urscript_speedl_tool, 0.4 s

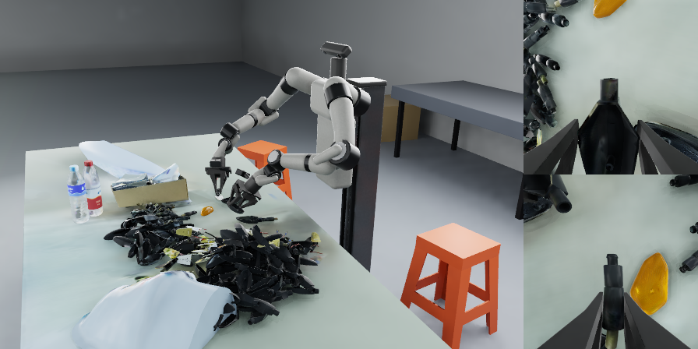R -173 744 1850, 2 82 -57, -100 4 2, 16. L -102 753 1729, -64 77 7, 69 54 48, 46. Camera 830, 0 34 94, 100 0 0

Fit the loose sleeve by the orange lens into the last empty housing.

speedl(in_tool([-0.031, -0.047, -0.043, 0.20, 0.01, -0.30]), a=5) # right
rq_move(255) # right
speedl(in_tool([0.065, 0.043, -0.018, 0.08, 0.15, 0.36]), a=5) # left
rq_move(254) # left
